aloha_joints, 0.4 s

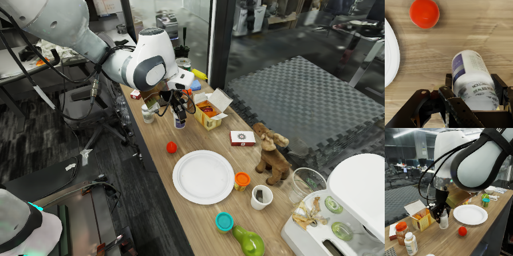R joints 16 13 2 -129 -11 151 27, 557 177 106, 17 -2 -98, 2 100 -2, 47. Camera 342 -364 644, 31 62 -72, 89 -45 0
[0.278, 0.233, 0.039, -2.249, -0.188, 2.644, 0.464, 0.57]

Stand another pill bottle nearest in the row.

[0.363, 0.264, 0.074, -2.247, -0.240, 2.703, 0.535, 0.09]
